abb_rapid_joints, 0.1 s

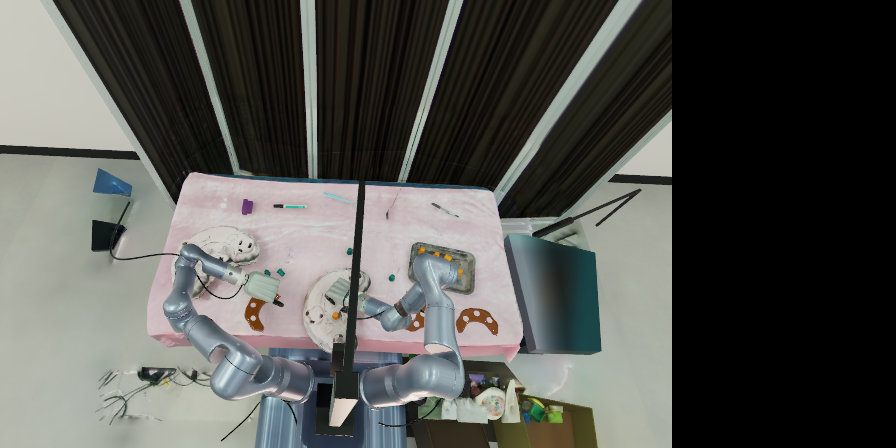R joints 85 -87 -7 -114 -25 56 -47, 290 1 77, -34 18 -92, 58 81 -6, 27, tips -20 95 118, -36 121 139, -40 79 98, -51 82 79, -68 78 74. L joints -35 -85 -58 -37 37 -97 139, 290 246 121, -1 0 -100, -31 -95 0, 97, tips -8 64 138, 4 153 140, 15 78 86, 28 81 72, 46 79 68. Camera -146 24 1382, 51 0 -86, 4 -100 3
T_ROB_R: MoveAbsJ [85.2,-86.7,-7.2,-113.8,-25.3,56.0,-46.7], vmax, fine, tool0;
T_ROB_R: g_MoveTo 26.9;
T_ROB_R: Set_thumb [-20.0,94.6,118.4];
T_ROB_R: Set_index [-36.3,120.7,138.6];
T_ROB_R: Set_middle [-39.8,78.6,97.7];
T_ROB_R: Set_ring [-50.5,82.4,78.7];
T_ROB_R: Set_little [-68.2,77.9,73.7];
T_ROB_L: MoveAbsJ [-34.6,-85.5,-58.3,-36.5,37.0,-97.0,139.0], vmax, fine, tool0;
T_ROB_L: g_MoveTo 97.4;
T_ROB_L: Set_thumb [-7.9,64.4,137.6];
T_ROB_L: Set_index [3.5,153.3,140.1];
T_ROB_L: Set_middle [14.8,77.6,86.2];
T_ROB_L: Set_ring [27.5,80.6,72.2];
T_ROB_L: Set_little [46.0,78.8,68.2];

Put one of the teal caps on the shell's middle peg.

T_ROB_R: MoveAbsJ [85.4,-86.6,-5.9,-108.4,-21.8,53.7,-44.3], vmax, fine, tool0;
T_ROB_R: g_MoveTo 35.1;
T_ROB_R: Set_index [-36.4,121.6,138.8];
T_ROB_L: g_MoveTo 103.0;
T_ROB_L: Set_thumb [-7.9,64.9,137.4];
T_ROB_L: Set_index [3.6,152.9,140.2];
